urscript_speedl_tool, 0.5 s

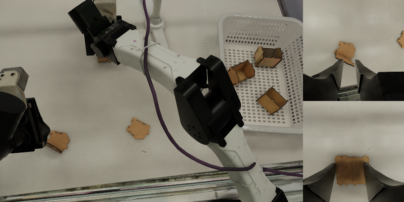R -76 692 448, -8 73 68, 99 0 11, 51. L -196 598 163, 13 77 62, 98 -21 6, 22. Camera 719, 8 93 37, 100 -9 0

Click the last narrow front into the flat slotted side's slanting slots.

speedl(in_tool([0.042, -0.023, 0.021, 0.07, 0.07, -0.02]), a=5) # right
rq_move(80) # right
speedl(in_tool([0.000, 0.000, 0.000, 0.00, 0.00, 0.00]), a=5) # left
rq_move(191) # left
